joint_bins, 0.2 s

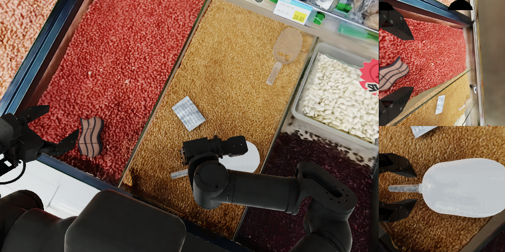R joints -66 -33 100 -130 -163 -68 -73, 276 -41 13, -6 8 -100, -82 -57 1, 57. L joints 60 10 49 -154 29 37 -33, 272 345 130, 79 -22 -57, -28 -96 -2, 108. Camera 134 -78 1083, 24 9 -97, 36 -93 0

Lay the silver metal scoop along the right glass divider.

129 128 128 128 128 128 128 38 128 128 128 128 128 128 128 255
